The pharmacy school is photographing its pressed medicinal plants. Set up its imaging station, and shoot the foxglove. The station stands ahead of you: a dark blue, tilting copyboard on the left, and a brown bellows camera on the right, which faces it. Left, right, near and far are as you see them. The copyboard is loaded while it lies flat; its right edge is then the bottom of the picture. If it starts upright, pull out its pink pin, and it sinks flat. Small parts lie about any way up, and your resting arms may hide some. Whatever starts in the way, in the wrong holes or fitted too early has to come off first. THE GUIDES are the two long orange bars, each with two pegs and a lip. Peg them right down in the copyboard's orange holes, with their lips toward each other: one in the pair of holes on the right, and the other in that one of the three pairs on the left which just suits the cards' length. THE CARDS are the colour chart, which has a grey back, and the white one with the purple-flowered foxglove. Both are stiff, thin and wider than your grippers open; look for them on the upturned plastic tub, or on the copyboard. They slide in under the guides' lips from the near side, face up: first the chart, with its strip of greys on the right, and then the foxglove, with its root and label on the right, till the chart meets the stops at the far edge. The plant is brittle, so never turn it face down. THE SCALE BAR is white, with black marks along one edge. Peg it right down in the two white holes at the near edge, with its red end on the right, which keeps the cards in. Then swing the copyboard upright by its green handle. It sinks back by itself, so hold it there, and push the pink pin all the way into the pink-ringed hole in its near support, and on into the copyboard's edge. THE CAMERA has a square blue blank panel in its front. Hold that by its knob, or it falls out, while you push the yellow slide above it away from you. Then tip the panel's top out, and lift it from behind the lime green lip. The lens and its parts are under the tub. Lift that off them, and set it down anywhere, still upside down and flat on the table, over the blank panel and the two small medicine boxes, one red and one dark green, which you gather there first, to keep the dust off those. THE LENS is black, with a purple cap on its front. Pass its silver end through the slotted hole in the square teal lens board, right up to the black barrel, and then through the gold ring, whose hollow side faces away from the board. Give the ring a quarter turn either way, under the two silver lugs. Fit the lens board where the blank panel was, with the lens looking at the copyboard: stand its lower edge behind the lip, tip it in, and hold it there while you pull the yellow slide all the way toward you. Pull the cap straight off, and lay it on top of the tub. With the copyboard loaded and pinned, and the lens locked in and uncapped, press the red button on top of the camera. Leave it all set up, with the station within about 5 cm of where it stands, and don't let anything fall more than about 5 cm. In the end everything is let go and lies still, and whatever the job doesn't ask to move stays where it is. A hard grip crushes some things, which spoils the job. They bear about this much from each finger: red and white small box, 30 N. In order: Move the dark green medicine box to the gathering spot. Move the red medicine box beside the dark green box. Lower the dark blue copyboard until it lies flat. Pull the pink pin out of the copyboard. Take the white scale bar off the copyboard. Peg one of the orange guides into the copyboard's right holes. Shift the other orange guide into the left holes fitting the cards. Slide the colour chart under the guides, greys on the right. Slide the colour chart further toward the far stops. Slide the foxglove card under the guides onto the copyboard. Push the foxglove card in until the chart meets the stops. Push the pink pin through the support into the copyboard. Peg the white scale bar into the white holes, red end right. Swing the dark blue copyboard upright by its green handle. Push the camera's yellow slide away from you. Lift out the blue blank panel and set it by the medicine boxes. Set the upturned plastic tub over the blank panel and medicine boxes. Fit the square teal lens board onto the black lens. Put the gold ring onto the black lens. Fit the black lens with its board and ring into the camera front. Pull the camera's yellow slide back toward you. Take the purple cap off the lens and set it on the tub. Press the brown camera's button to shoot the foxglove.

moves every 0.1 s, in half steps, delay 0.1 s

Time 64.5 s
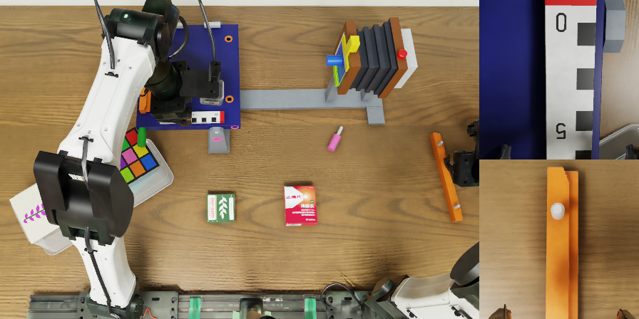C571 R622703319497586550600500506043 L477680338525597497501497400046

L503498494508500498500
L503492494508500498500
L504488495508500498500
L505488497510500497500
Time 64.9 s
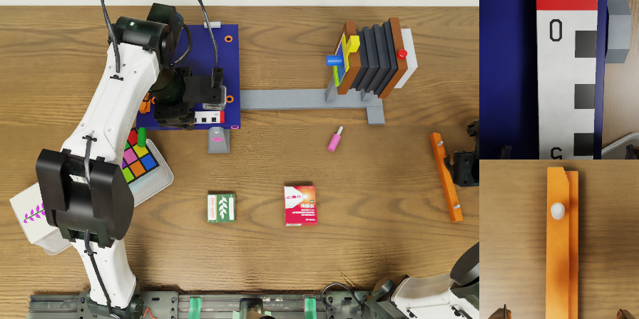C571 R622703319497586550600500506043 L477684337524597497500496400046

L504490498510500497500
L504492498508500498500
L504492498506500499500
L503492496506500499500
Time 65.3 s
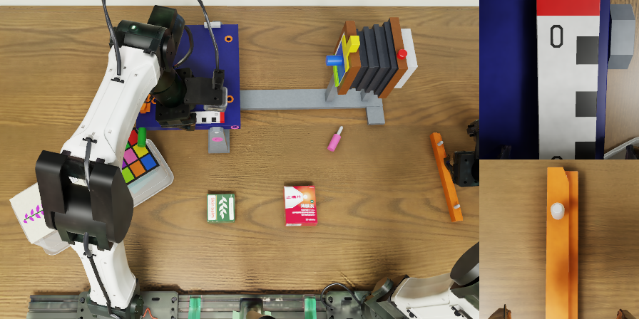C571 R622703319497586550600500506043 L478685337525597498501498400046

L503492496506500499500
L503492496
L503492496
L503492496
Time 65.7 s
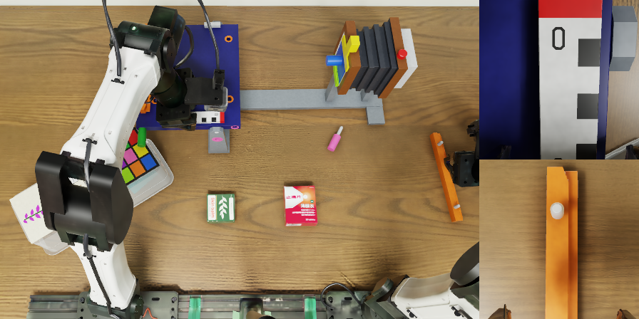C571 R622703319497586550600500506043 L478685337525597499501499400046

L501492497
L501492497
L499492498
L500492500
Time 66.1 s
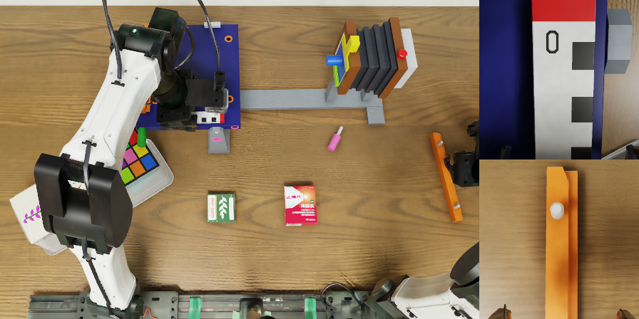C571 R622703319497586550600500506043 L478685337525597500501500400046

L499492503
L499492503
L499494503
L499494503
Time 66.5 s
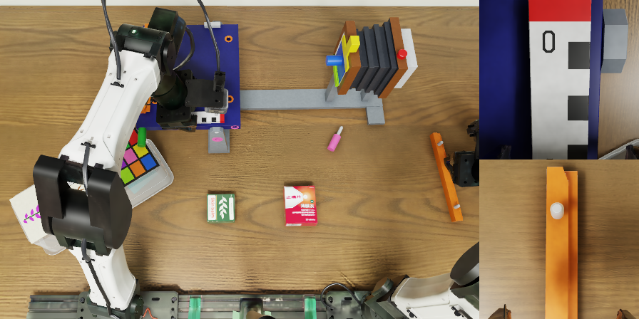C571 R622703319497586550600500506043 L478684336525597500500500400046

L499496503
L499498503
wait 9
L501498502500500500465
L501498502500500500465
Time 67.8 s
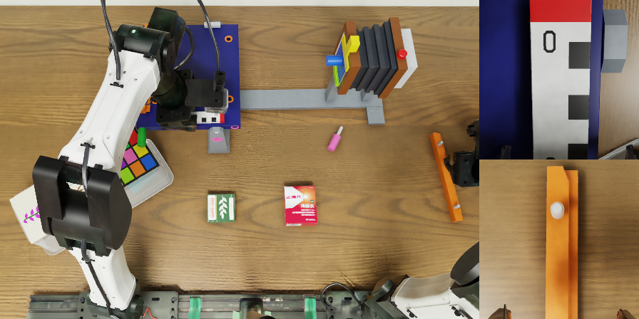C571 R622703319497587550600500506043 L478684336525597501500500400037

L501498502500500500483
L501498497497500499490
L501498497499500498490
L502500499499500498490
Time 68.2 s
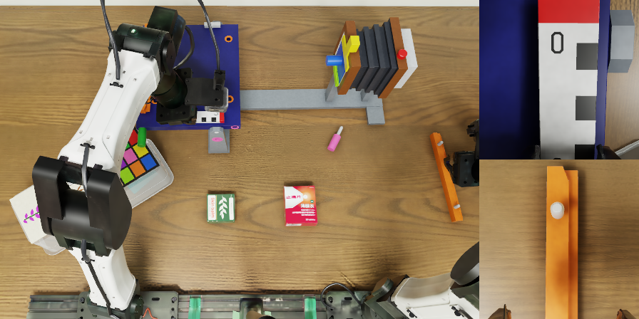C571 R622703319497587550600500506043 L478684337525597502501502400021

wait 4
L502496499
L500494500502500499490
L501486502504500500490
L500480500506500499490
L500474500508500498490
L500470500510500497490
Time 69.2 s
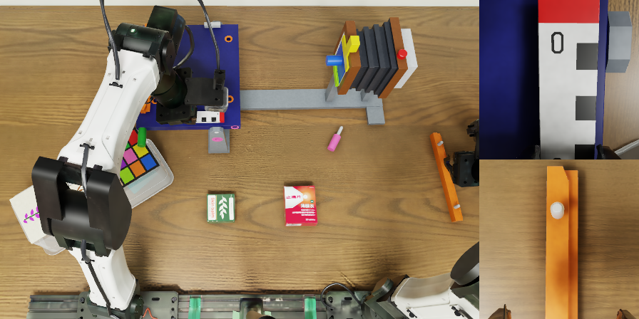C571 R622703319497587550600500506043 L478683337525597502501502400021

L499470498510500497490
L498472496508500498490
L498480496
L499490498
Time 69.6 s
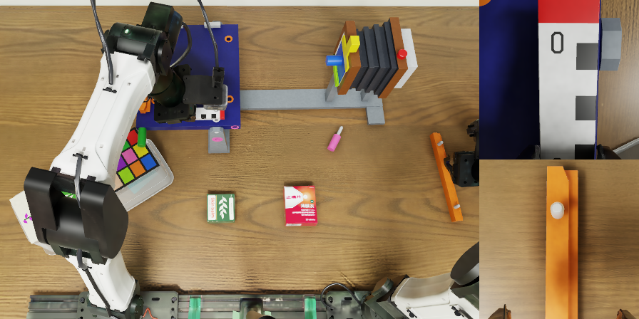C571 R622703319497587550600500506043 L479679337527596506501506400021

L498496501
L496496502
L497496499
L498496501
L498496501
L498496501
L498496501
L498496501
L498498501
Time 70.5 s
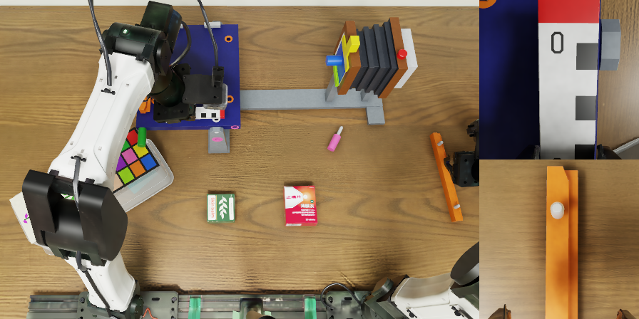C571 R622703319497587550600500506043 L479678337527596507501507400022

hold
hold
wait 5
L501474472
L505446445498500501490
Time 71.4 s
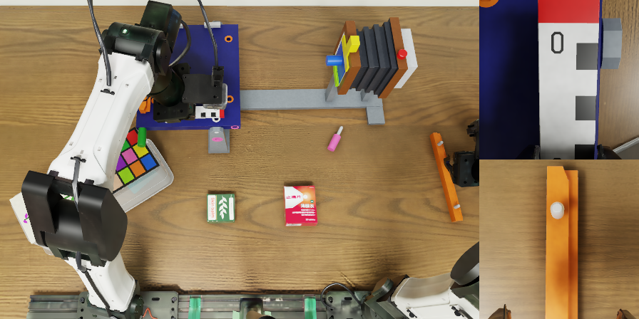C571 R622703319497587550600500506043 L478677336527596507501507400022

L515450426498498501490
L529470423
L533500417494498501490
L542530426488496502490
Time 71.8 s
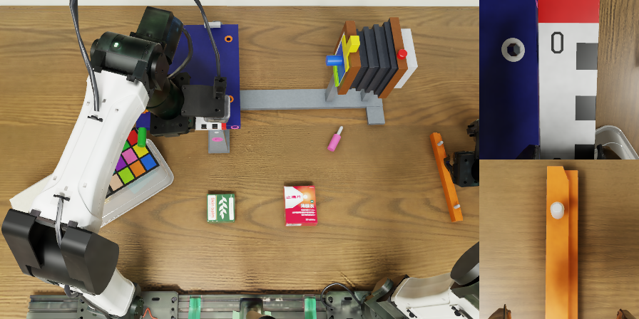C571 R622703319497587550600500506043 L480668325527596508500509400021

L554544440489496501490
L563550444489494501490
L566552449489494501490
L567552455490492503490
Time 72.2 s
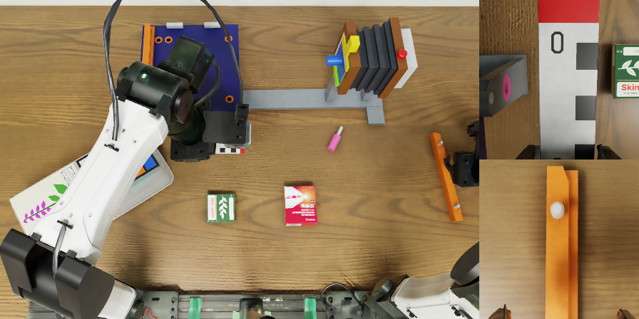C571 R622703319497587550600500506043 L490671315527596506498507400022

L569556459490492503490
L545546469491492505490
L545548474491490505490
L553556476491492505490
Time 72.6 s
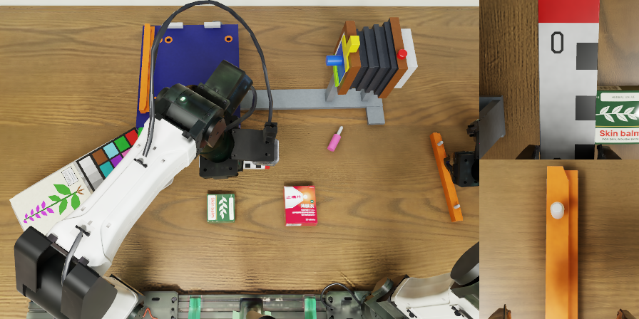C571 R622703319497587550600500506043 L501675310528596506499506400022

L567566469489494506490
L545564474487494509490
L543570475487492509490
L550572475489492508490
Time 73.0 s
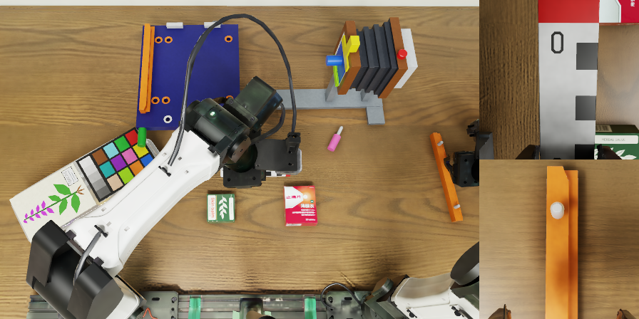C571 R622703319497587550600500506043 L510679306529595506499507400022

L564578468489494508490
L541572471488494511490
L540572474488494511490
L549572474490494510490
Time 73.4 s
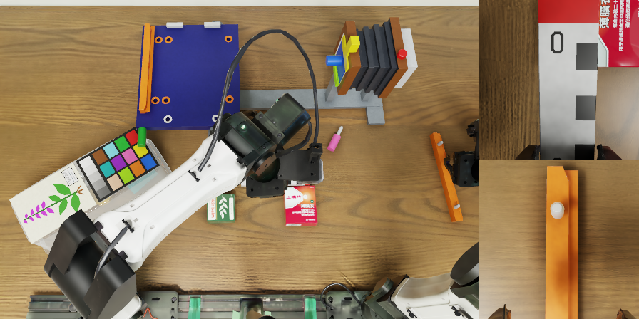C571 R622703319497587550600500506043 L520684303530595505500506400022

L565578470490496510490
L565584470491496509490
L559576480495494507490
L551568484497494506490
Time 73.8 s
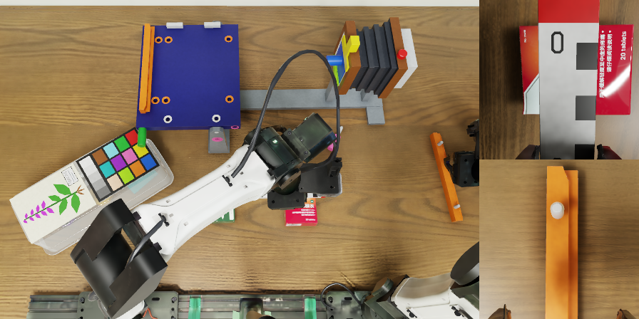C571 R622703319497587550600500506043 L530692299528596502499503400022

L533556489497494506490
L520556496496494505490
L511556499496496505490
L503562496497498506490
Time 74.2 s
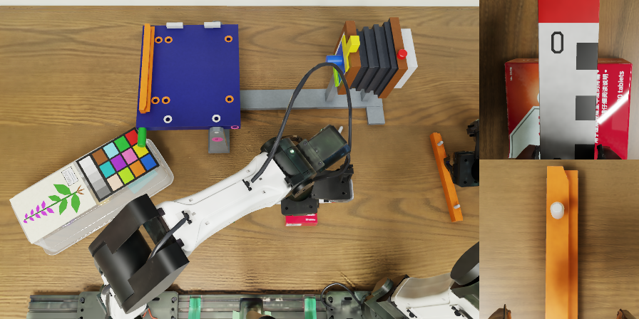C571 R622703319497587550600500506043 L536697298529596503501503400022

L495568491494498510490
L491564487493498513490
L489564488493498513490
L491564487494500510490
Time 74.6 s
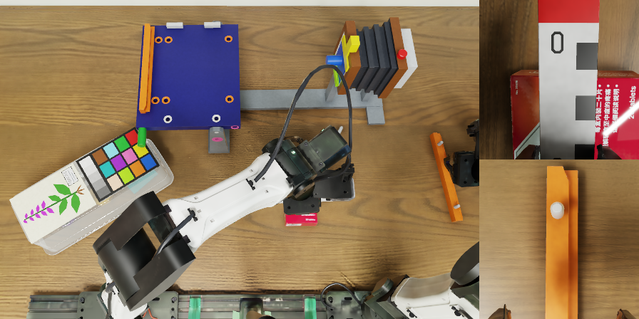C571 R622703319497587550600500506043 L537699299530595504502504400022

L491562487494500510490
L488564486493500513490
L488564486493500513490
L488562486492500511490
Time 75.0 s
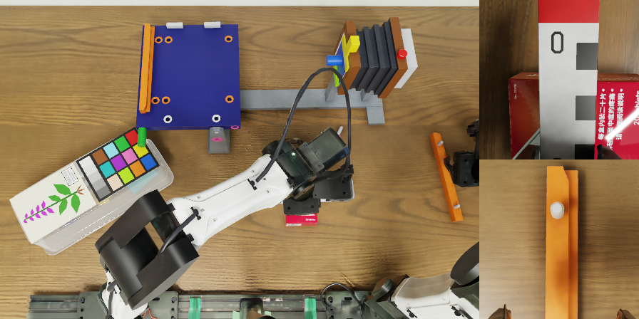C571 R622703319497587550600500506043 L537701299530595504502504400022

L488558486492500511490
L488552486494500510490
L488550486494500510490
L487550484494500510490
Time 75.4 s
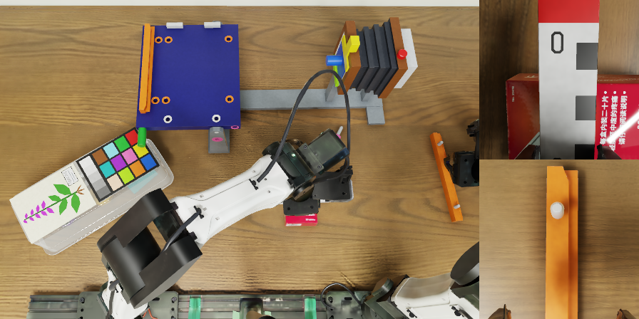C571 R622703319497587550600500506043 L537703299530595504502504400022

L488548486494500510490
L491540487494500510490
L494522494497500506490
L498508496
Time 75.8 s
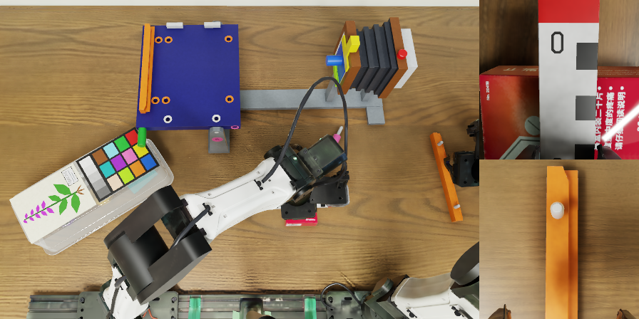C571 R622703319497587550600500506043 L536708297526597501502501400022

hold
hold
L500500500500500500516
L500500500500500500516
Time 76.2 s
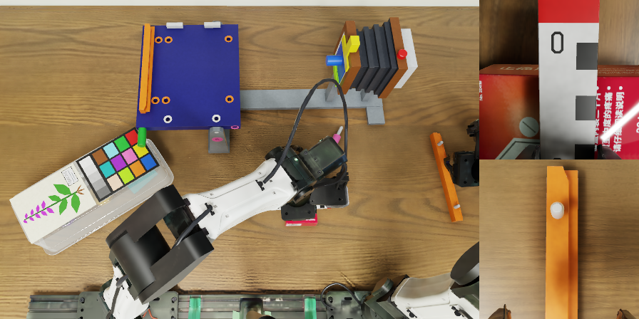C571 R622703319497587550600500506043 L535709297525597501502501400023

L500500500500500500511
hold
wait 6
R500520513
R499538523
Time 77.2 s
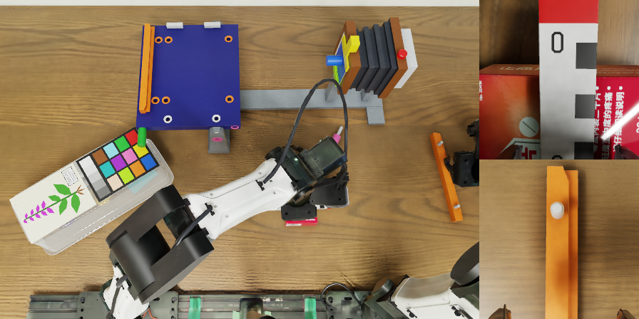C571 R622703319497586550600499506043 L535709297525597501502501400036

R494550526
R489540513496500505500
R491534509
R495528512
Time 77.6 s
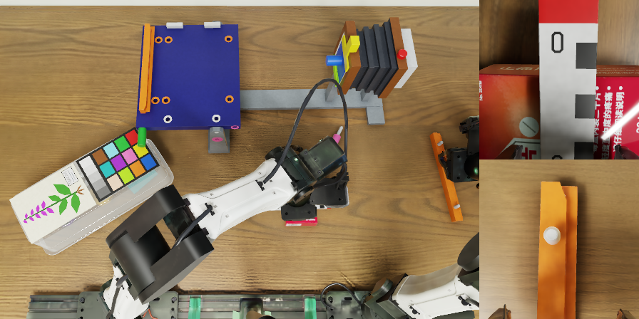C571 R622709323497586551600499508043 L535709297525597501502501400036

R492530511
R492530506
R494522506
R495522503
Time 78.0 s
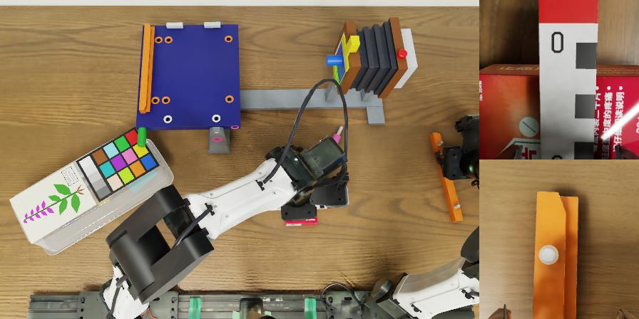C571 R622712325497586551600499508043 L535709297525597501502501400036

R494522506
R494522506
R493522504
R494516501
